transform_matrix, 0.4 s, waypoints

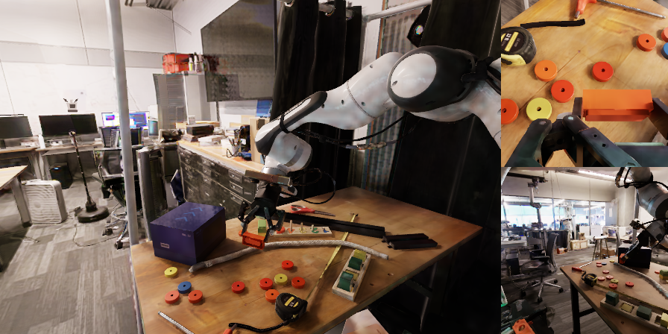R 606 29 105, -23 67 -70, 91 40 8, 64. Camera 132 481 487, 71 -66 -25, -69 -72 -3
matrix: -0.341 0.911 -0.234 0.606 0.619 0.405 0.673 0.029 0.707 0.084 -0.702 0.105; gripper: 0.064

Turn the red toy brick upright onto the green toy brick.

matrix: -0.763 0.643 -0.059 0.644 0.428 0.572 0.700 0.007 0.484 0.509 -0.711 0.100; gripper: 0.023
